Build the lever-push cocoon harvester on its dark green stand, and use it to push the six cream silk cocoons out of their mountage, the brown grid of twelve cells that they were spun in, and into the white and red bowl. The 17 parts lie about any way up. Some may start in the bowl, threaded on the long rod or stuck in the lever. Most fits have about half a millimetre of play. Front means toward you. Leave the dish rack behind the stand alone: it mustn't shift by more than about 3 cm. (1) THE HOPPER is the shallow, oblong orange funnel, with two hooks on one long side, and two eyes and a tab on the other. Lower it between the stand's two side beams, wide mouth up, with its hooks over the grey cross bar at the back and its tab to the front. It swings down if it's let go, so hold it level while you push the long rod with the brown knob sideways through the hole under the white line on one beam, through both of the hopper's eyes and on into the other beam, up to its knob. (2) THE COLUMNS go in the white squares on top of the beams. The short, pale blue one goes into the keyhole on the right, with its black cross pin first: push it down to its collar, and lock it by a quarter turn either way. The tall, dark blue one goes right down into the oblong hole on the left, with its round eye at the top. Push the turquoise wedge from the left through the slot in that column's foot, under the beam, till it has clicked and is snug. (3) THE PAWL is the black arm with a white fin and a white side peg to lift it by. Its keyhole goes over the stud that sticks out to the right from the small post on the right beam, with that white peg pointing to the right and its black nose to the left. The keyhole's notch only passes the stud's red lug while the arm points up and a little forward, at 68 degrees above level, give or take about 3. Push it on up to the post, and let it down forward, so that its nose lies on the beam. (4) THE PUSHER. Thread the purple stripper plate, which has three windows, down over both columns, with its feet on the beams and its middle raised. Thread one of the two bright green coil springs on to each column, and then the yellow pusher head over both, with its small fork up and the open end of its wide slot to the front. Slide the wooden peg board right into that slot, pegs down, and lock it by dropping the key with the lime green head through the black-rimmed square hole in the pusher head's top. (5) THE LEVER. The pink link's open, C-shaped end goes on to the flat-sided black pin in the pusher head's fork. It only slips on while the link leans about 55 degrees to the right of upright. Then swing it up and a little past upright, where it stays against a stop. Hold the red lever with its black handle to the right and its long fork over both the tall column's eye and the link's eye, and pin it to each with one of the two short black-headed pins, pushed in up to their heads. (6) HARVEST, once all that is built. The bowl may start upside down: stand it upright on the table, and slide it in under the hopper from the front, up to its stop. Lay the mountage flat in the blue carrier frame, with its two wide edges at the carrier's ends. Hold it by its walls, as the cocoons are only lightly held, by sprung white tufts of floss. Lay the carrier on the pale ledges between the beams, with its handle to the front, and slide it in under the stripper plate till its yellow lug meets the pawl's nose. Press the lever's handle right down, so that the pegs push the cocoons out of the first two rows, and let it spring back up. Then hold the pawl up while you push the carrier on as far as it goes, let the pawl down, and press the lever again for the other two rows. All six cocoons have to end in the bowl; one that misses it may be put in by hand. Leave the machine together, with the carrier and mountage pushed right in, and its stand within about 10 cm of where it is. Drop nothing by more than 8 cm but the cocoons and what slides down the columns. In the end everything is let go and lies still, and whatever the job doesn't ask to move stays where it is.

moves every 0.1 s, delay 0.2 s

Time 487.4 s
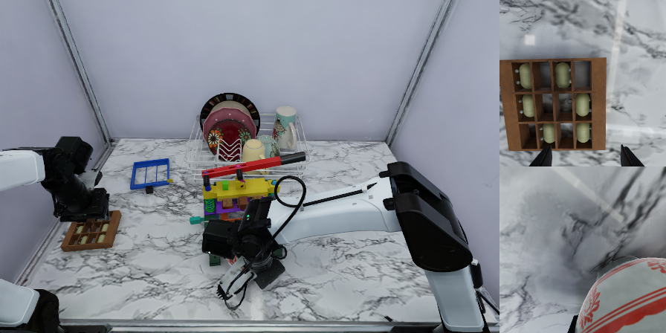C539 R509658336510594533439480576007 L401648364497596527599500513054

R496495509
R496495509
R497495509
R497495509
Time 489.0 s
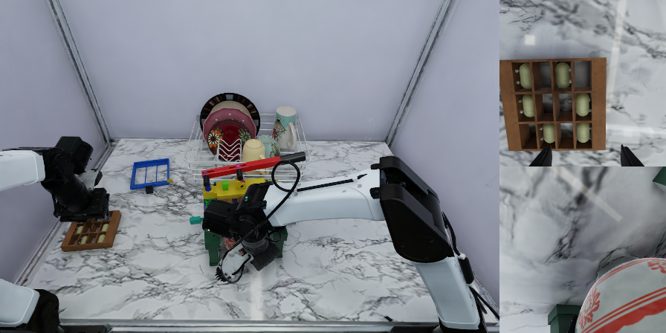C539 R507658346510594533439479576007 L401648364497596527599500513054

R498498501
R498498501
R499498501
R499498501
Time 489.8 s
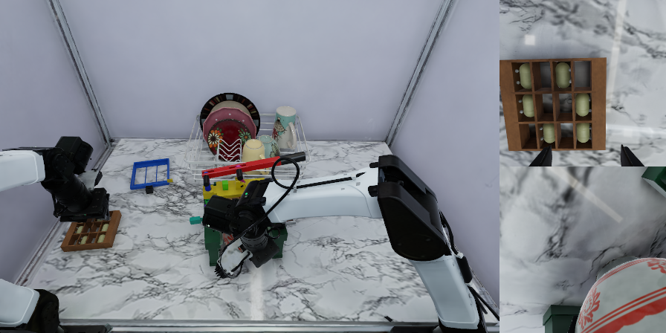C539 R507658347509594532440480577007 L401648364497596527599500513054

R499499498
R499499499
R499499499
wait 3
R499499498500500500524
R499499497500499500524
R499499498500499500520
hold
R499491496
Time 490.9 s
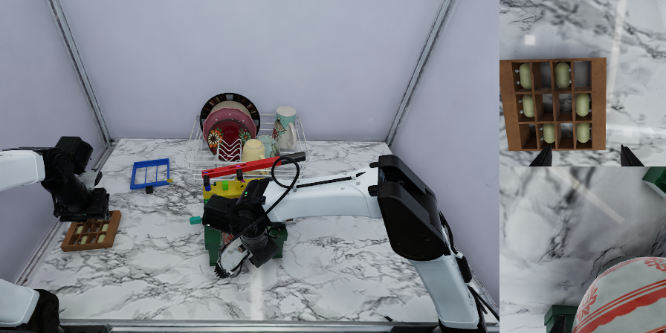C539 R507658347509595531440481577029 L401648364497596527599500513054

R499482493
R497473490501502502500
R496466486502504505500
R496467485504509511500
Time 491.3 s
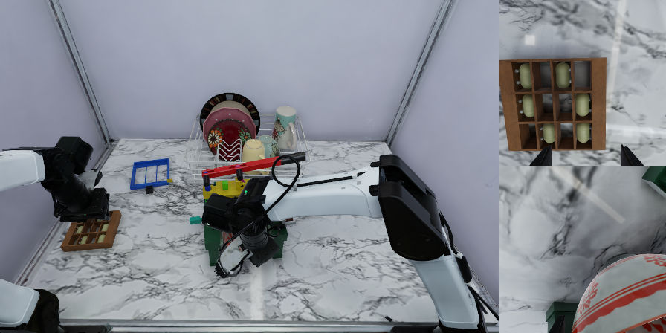C539 R507657347510595530439482577029 L401648364497596527599500513054

R496468486506514517500
R496471488508517521500
R496477490509520524500
R492484492509521525500
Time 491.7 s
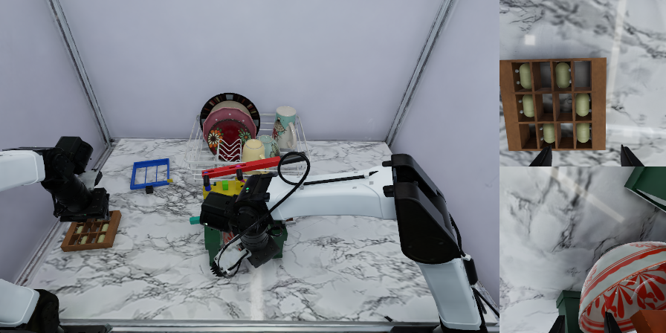C539 R507651343506595531446477581029 L401648364497596527599500513054

R491487494510521526500
R489486497511522527500
R489484499512522528500
R487482500513522528500
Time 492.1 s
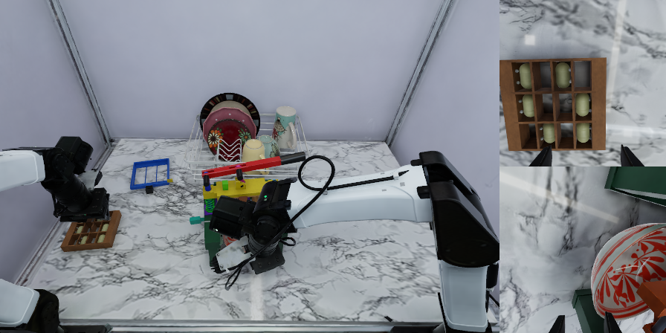C539 R507649338496594535466466588029 L401648364497596527599500513054

R487482501513523529500
R488484501513523529500
R490485501513523529500
R490485502513523529500
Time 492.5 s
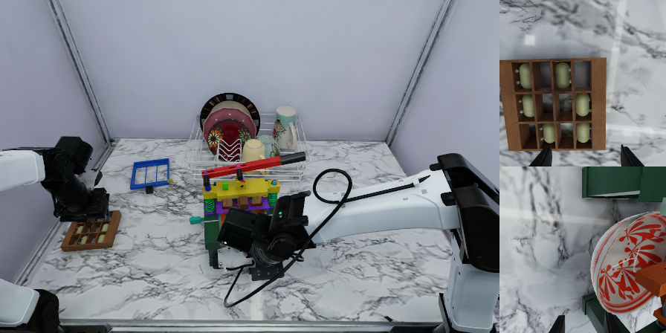C539 R506649336486589543489456589029 L401648364497596527599500513054

R489485502513524530500
R489485503513524531500
R491486503513524531500
R492485504513524531500
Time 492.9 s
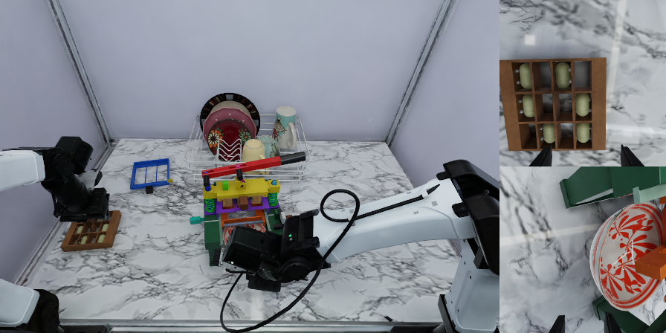C539 R505651334479583552514449585029 L401648364497596527599500513054

R492484505513524531500
R492484506513525532500
R493486507513525531500
R496490507513525530500
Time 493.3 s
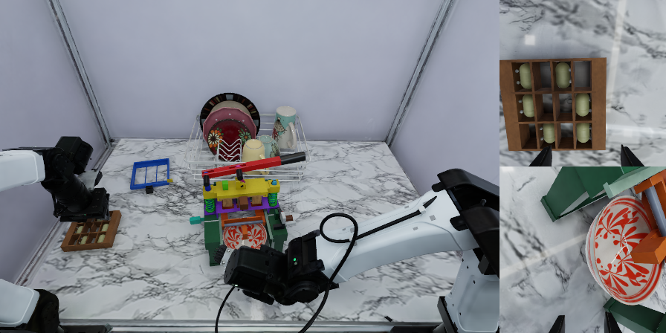C539 R504652333474573563540449576029 L401648364497596527599500513054

R498494507513525529500
R501499507512525527500
R501499507512524527500
R502497507513524528500
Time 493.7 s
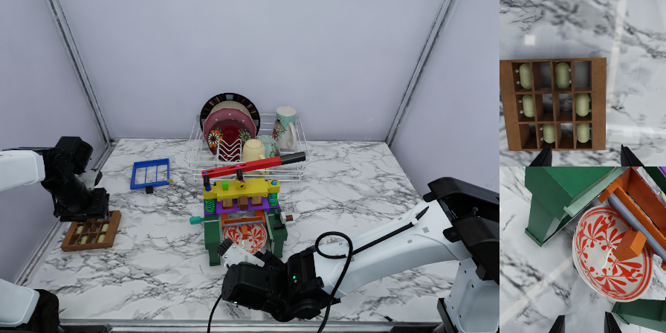C539 R502651334472562573564456562029 L401648364497596527599500513054

R502496507513524528500
R502495506513524528500
R502494506513524528500
R499490508514524530500
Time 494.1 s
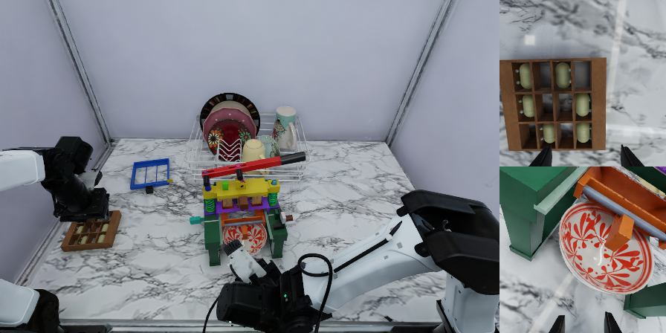C539 R502655334477552582582466545029 L401648364497596527599500513054

R500489509514524529500
R502489510512518522500
R504490510511513515500
R506490510509508509500
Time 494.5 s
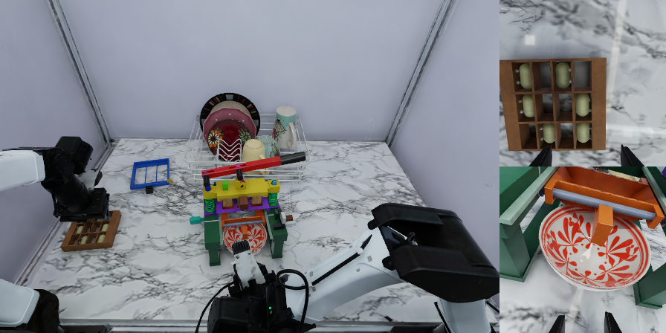C539 R500657336484543589595483525029 L401648364497596527599500513054

R504490512509506507500
R503492513508505505500
R503492512508505505500
R505492511508504503500
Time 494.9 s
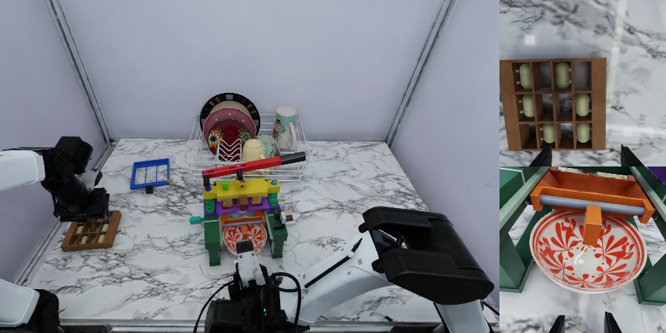C539 R500657337486540591597490520029 L401648364497596527599500513054

R505491508508504503500
R505490506507503502500
R506491506507503501500
R506491506507503501500
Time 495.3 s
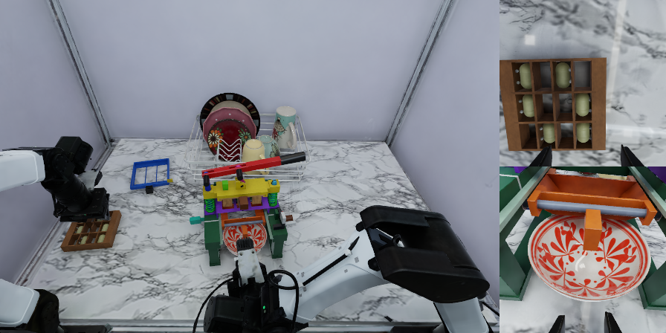C539 R500657339486539591598492519029 L401648364497596527599500513054

R506492506507503501500
R506494505505503500500
R505496503504502500500
R503498501
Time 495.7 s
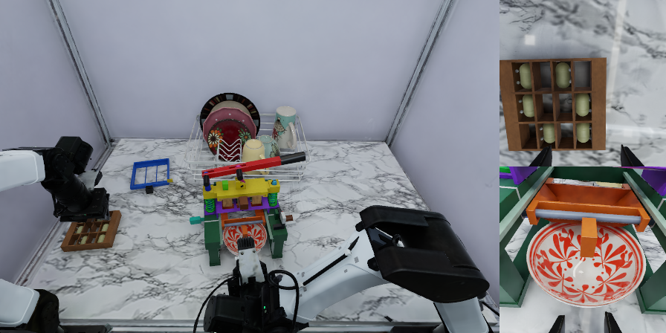C539 R501656340487535593598493516029 L401648364497596527599500513054

hold
hold
hold
hold
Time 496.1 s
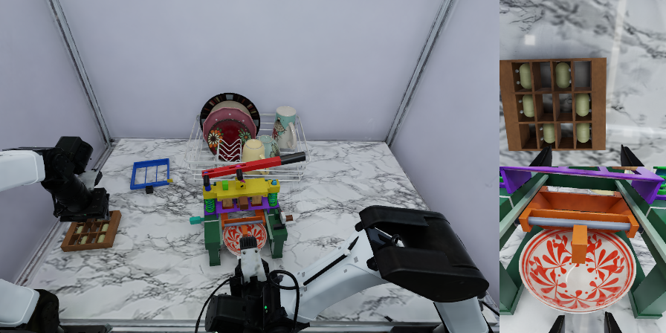C539 R501655340488532594599492515029 L401648364497596527599500513054

R498501502
R497501505
R497501506
R498501508
R497502508498499499500
R497503507
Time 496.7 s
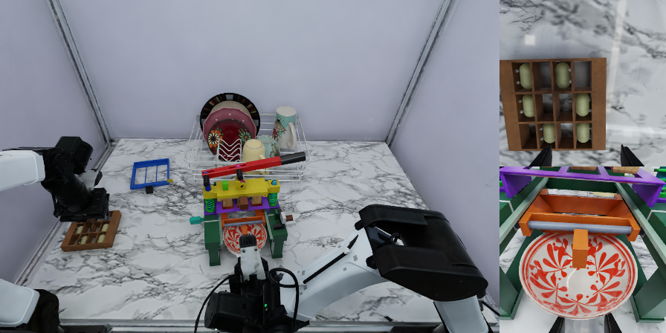C539 R501654342488532594599493515029 L401648364497596527599500513054

R497503508
R496503509498498500500
R496504508497498500500
R496504508497498500500
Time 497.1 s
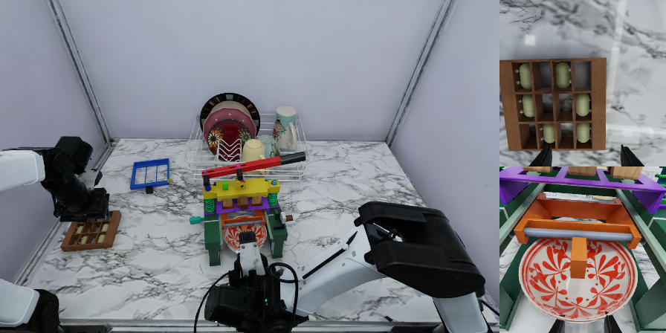C539 R501654344489531594599492514029 L401648364497596527599500513054

R494503508497498500500
R494504508497497500500
R494505508496497500500
R494505508496497501500
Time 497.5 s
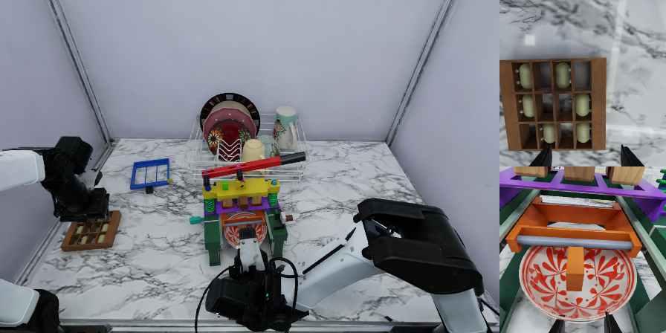C539 R501654347490530595599491513029 L401648364497596527599500513054

R493505508496497501500
R493505508496497501500
R493506508496497501500
R494506507496497500500
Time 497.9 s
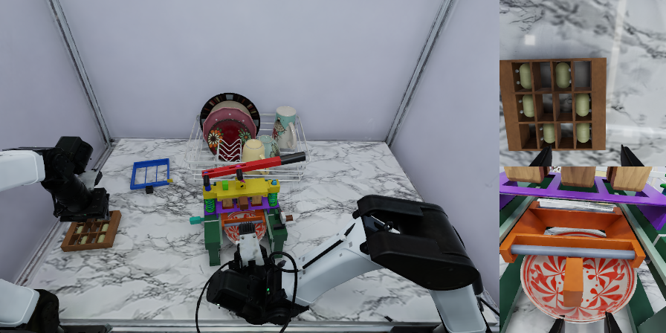C539 R501653349490530595599491513029 L401648364497596527599500513054

R494507508497497500500
R494507508497497500500
R494507508497497500500
R494508508496497500500
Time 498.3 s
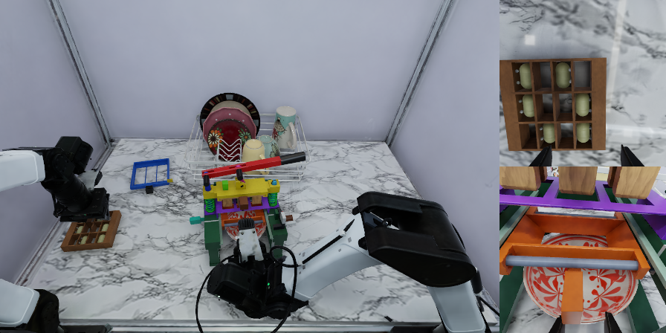C539 R500653352490530595599491513029 L401648364497596527599500513054

R493508507496496500500
R493509508496496500500
R493509509496497500500
R494509511496497500500
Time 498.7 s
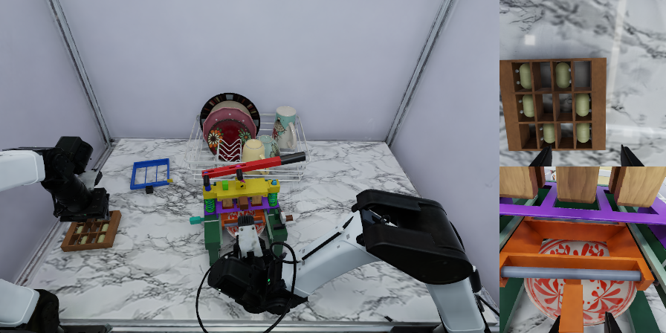C539 R500653354490530595599492513029 L401648364497596527599500513054

R495509512496498500500
R496509514496498500500
R496509515496498500500
R500500500500500500500
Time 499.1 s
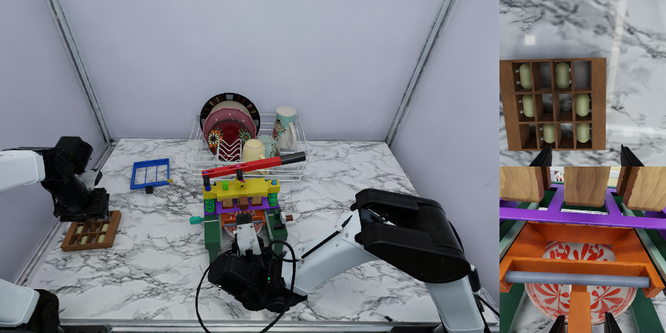C539 R499653355488530595599492515029 L401648364497596527599500513054

R500500500
hold
hold
L501502501
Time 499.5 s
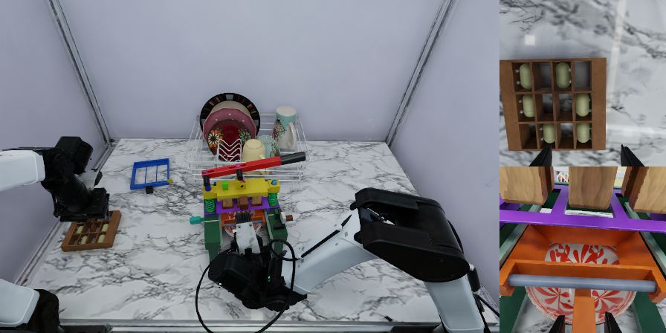C539 R498653356487530594598492516029 L401648364497596527599500513054

L501505502
L502508503
L502511504
L503513504
L503515503
L503516502
L504517501498500499500
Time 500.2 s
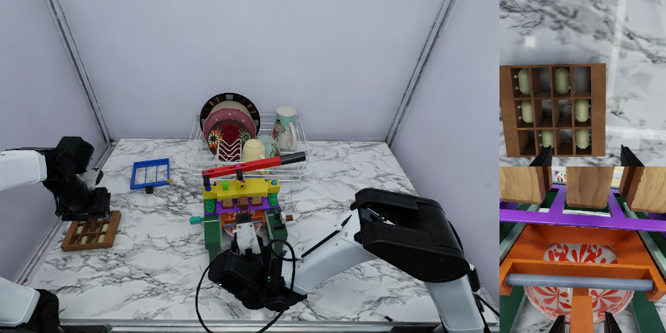C539 R499653355488530595599492515029 L401649366497596528599500513055

L504517499
L504517499
L503517498
L503517498
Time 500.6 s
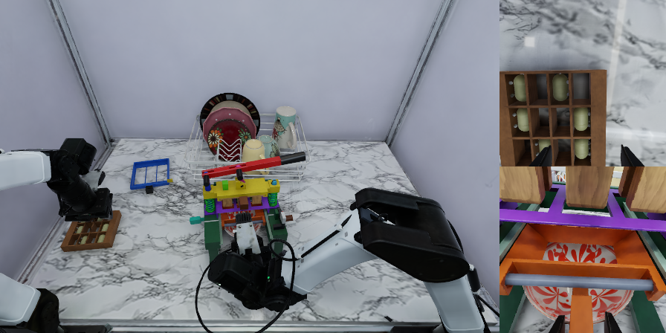C539 R499653355488530595599492515029 L401651367497596528599500513055

L503518498
L503518499
L503518499
L503516498
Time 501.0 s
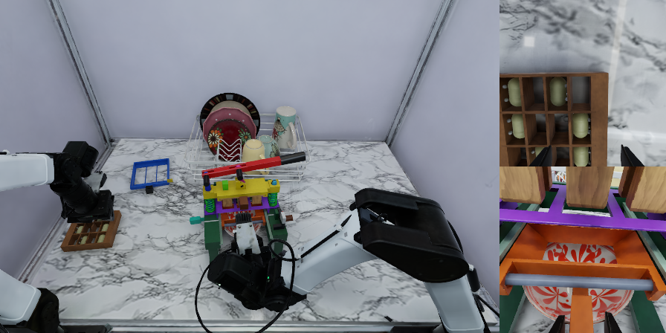C539 R499653355488530595599492515029 L401654368497596528599500513055

L503515498
L502516497
L502517497
L501519497497499500500
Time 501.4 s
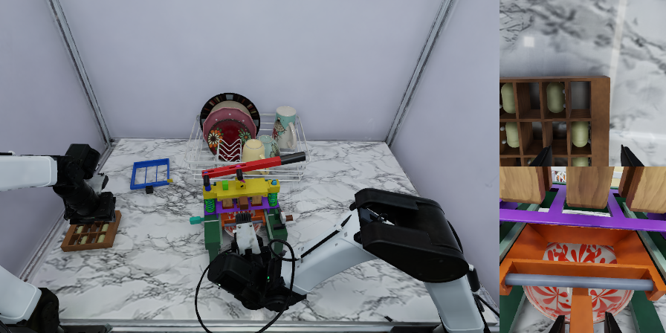C539 R499653355488530595599492515029 L401656368497596528599500513055

L501515497
L501515497
L501515498
L501515498
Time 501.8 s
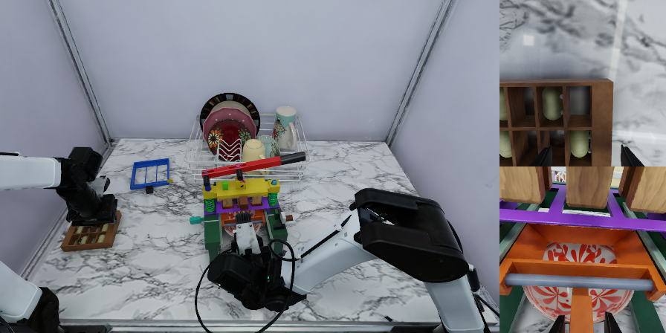C539 R499653355488530595599492515029 L401659369497596527599500514055

L502515496
L502512495
L502509494
L502509494
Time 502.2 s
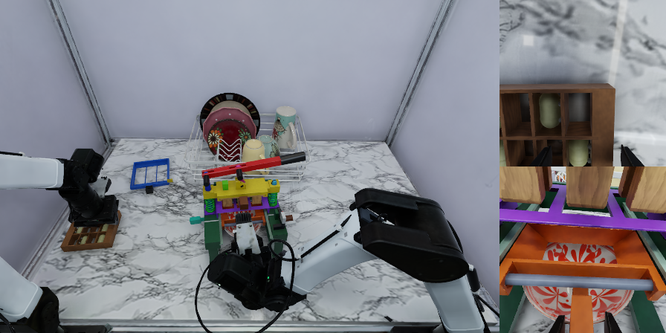C539 R499653355488530595599492515029 L401660370497596527599500514055

L502509493
L502509493
L502508494
L501505497
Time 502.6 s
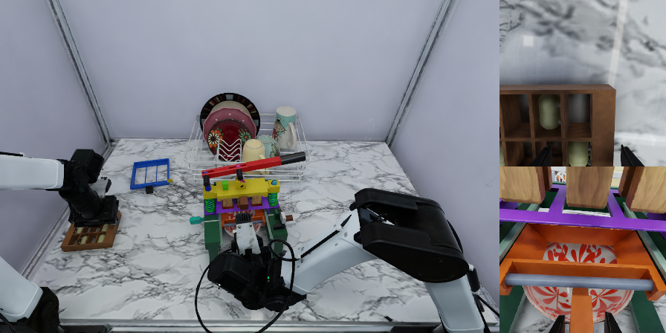C539 R499653355488530595599492515029 L401661369497596527599500514055

L501502500
hold
hold
hold
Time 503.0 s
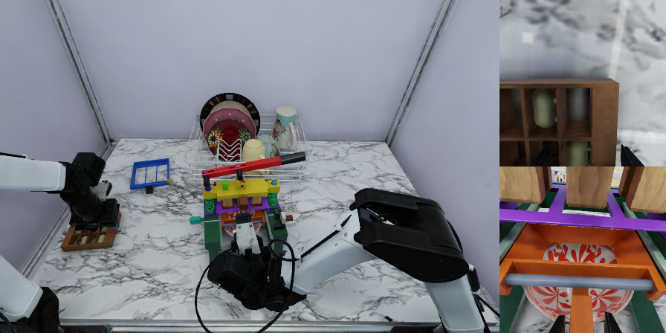C539 R499653355488530595599492515029 L402663368497597525599500514055

L500500499500500500460
L500500499500500500460
L500500499500500500460
L500500499500500500462
